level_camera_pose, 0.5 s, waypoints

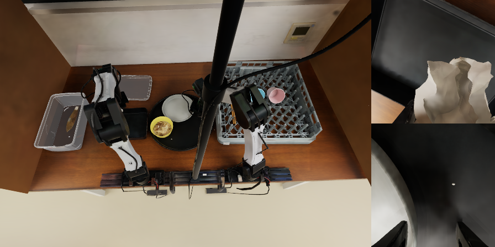R 41 891 542, -30 95 11, 88 32 -34, 41. L -347 773 492, -19 98 -4, 86 18 47, 28. Camera 916, -1 88 47, 100 2 0
R510723386470595511588532466041 L413693373481598496586518547028

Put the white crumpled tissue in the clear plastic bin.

R509723386469595511588533465042 L367691360482598504597517517000
